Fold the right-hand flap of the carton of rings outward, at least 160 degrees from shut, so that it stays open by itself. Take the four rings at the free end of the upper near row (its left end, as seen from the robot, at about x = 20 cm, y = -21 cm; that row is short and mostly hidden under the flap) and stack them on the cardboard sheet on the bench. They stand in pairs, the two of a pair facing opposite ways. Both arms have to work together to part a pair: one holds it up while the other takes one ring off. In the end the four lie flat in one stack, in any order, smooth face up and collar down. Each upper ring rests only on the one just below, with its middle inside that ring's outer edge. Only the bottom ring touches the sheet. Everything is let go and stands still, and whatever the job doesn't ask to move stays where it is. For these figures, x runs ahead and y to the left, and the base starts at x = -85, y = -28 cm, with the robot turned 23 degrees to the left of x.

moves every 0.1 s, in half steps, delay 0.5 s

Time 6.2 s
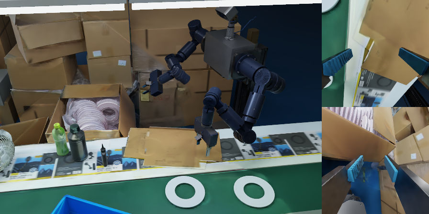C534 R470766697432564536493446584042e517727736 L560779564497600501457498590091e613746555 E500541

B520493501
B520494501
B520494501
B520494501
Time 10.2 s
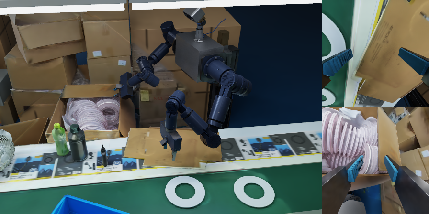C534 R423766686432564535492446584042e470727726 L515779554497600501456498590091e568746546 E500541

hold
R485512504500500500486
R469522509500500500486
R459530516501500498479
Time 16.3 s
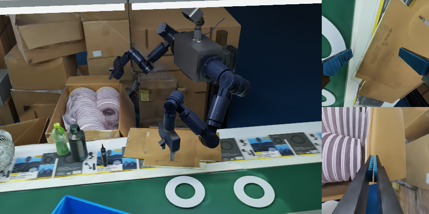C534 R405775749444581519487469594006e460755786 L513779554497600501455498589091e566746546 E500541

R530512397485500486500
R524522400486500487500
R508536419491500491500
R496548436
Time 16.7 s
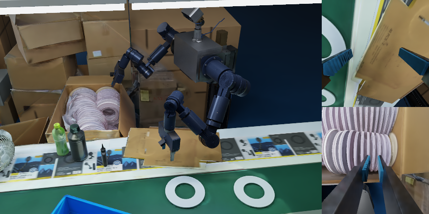C534 R414776725456590507486486598017e460754767 L513779554497600501455498589091e566746546 E500541

R491544454
R491536467
R494518484
R499504497
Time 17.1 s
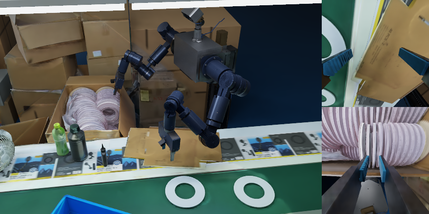C534 R419780703466594497486499599020e462752755 L513779554497600501455498589091e566746546 E500541

hold
hold
R499504502
R498508504
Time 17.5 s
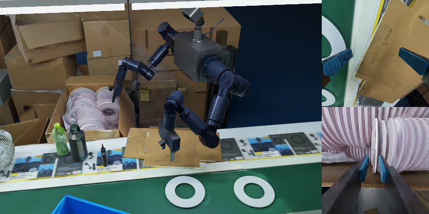C534 R418788694467594496486500599020e463751752 L513779554497600501455498589091e566746546 E500541

R496512503
R496516500
R496518500
R496516500
R495520493
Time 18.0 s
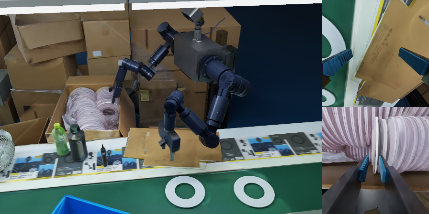C534 R418788694467594496486499599020e464751752 L513779554497600501455498589091e566746546 E500541

R493524488
R493520492
R495516497
R497508501500500500480
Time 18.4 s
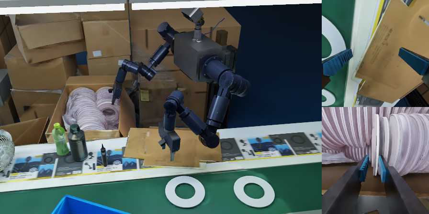C534 R417792694467594495486500599020e464752753 L513779554497600501455498589091e566746546 E500541

R500502504500500500480
R501500503500500500492
R499502502500500500492
R500502500500500500492
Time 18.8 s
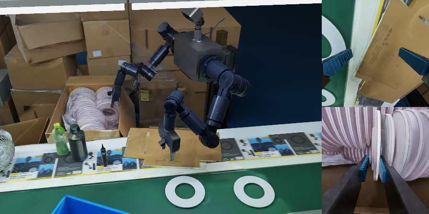C534 R415796693467594496487500599020e464753753 L513779554497600501455498589091e566746546 E500541

hold
R499482497 L496492509500508500500
R495462496 L491486518500516500500
R494434495498500508492 L483474532500528500493e482460478
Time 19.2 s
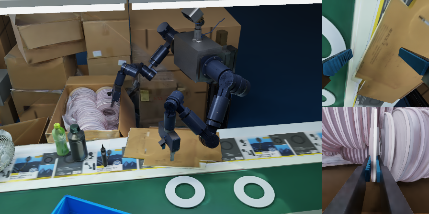C534 R415797693467594496487500599009e465753753 L513779554497600501455498589091e566746546 E500541

R492410494498500514492 L476462544500536500493e473444474
R492394494498498519492 L473454547497542501492
R492386494498500523492 L470452552497546501493
R498384490496500522492 L470452557500546500491e453436495
R505384489497500521492 L469450556500546500493e457426493
R514386489497500516492 L467452555499546502492
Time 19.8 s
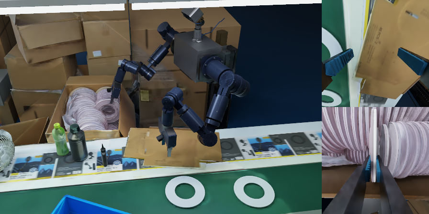C534 R414787692463593496487499599008e462750751 L510775560498600502470497595087e562741544 E500541

R520384485496498513492 L469456556499546502493
R542406474476490499492 L469462559500546500491e456440518
R563428462458484486492 L467464559498546499492e456440521
R573464460448480475492e527532491 L467468559497546501491
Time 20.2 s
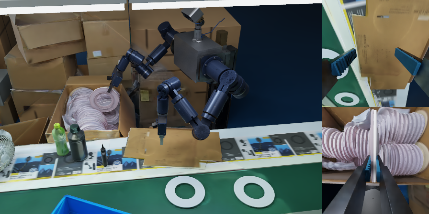C534 R413762691449586493487500599008e459742746 L504765571499600502504498600075e552729544 E500541

R576494457441476469492 L467472564499546502493
R583512453441476467492 L466476566500546500491
R586520451441476467492 L466480566500546500492
R592530449444476468492e583604554 L466484566499546502492
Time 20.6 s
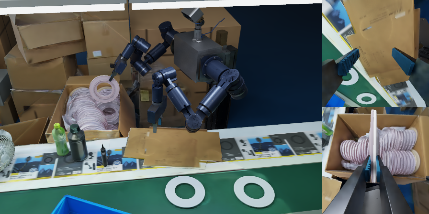C534 R420740686446582480482512598008e458735739 L497756583499600502539499592063e542718548 E500541

R597540447446478469492e605606567 L463488567499546502493e461492570
R593550450450480471492 L462490568500546500491e462498577
R592554449454480471492 L466494570498546499492
R592556449458482473492 L466496570498546499491
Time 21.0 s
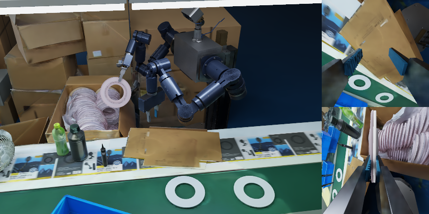C534 R437738676472573438475557578008e468748740 L490751597500600501570499572051e532710558 E500541

R591556451459484474492e622532564 L464494569500546500493
R587554453461484474492e594520563 L467494564500542500492e480494577
R581554457463486475492 L468496560499538502494e484498579
R560538467472490480492 L477498547500528500500
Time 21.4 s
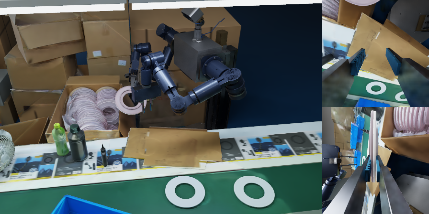C534 R458746664499544410479588544008e492768752 L482748612500600501591499542039e524707572 E500541

R539524479480492486492e506504529 L485498531500520500500
R519510489490496493492e490506526 L493498514500510500500
R504504500 L497498505e499506511
Le500510509
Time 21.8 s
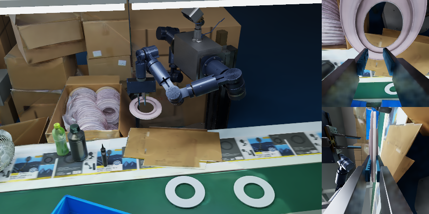C534 R477757653517513402492599512008e516775763 L474747626500600500600500508028e520702586 E500541

hold
hold
hold
R500500500500500500508 L504520500
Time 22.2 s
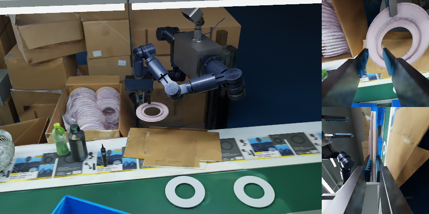C534 R484763649522500402501600500008e521775768 L471747632500600500600500496028e518701593 E500541

L508538497501498498500
Re481504520 L508554497
R500500500500500500508e477506524 L510562498500500496500
L507550499e505546507
L503536499e506538510
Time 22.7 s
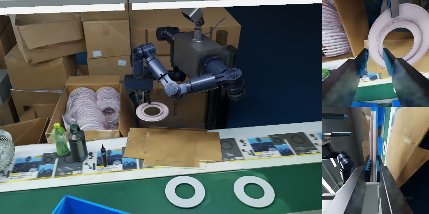C534 R484762649522500402501600500008e521775768 L471747632500600501600500495028e518702594 E500541

L502518501
Re486502515
Re488502512
hold
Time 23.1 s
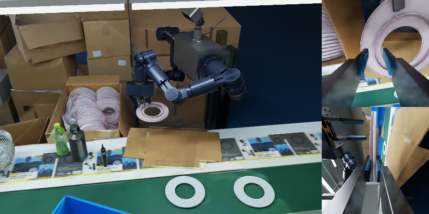C534 R484762649522500402501600500009e519776770 L473757632502600501600498495028e519709592 E500541

hold
hold
L499500502500500500485
L499498502500500500485
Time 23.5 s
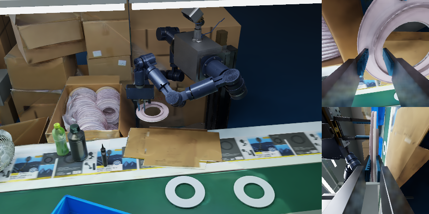C534 R485762649522500402501600500009e518776771 L473762631502600501600498496028e520714593 E500541

L501498503500500500483
L502500501500500500486
L515500501500500500494
L530500503500500500494
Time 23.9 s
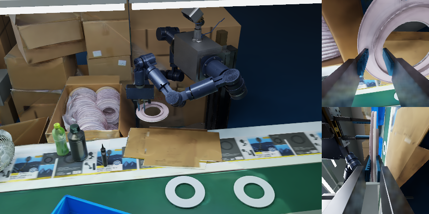C534 R485762649522500402501600500009e518776772 L473762631502600501600498496022e520714593 E500541

L536500508500500500494
L536500513
L533500518
L531500524
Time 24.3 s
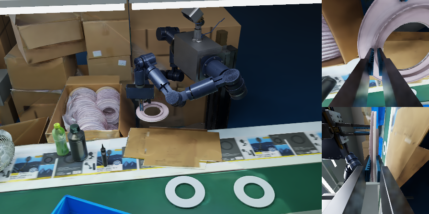C534 R485762649522499402501600500009e517776772 L474761631502600501600498496007e520715593 E500541

L529502527
L525500532
L519500534e495488506
L516500532e494484504
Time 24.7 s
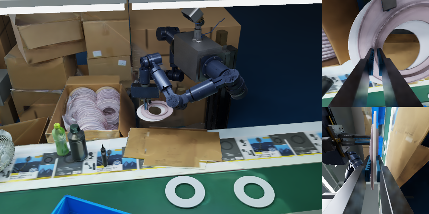C534 R485762649522499403501600499009e517776772 L481761634501600501600499497007e521719593 E500541

L507494517500502500514
L502490505500500500511
L495474493500492500507
L487460480500484500500
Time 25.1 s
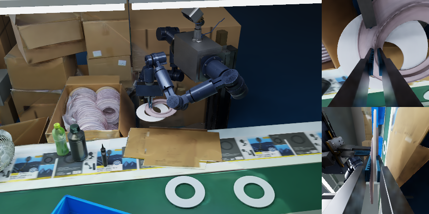C534 R485762649522500403501600500009e517776772 L487761639502600500600498497007e521721595 E500541

L471478455498460499518
L457500433498442499517e502486459
L454506425497438501520e504488455
L451504423497438501517
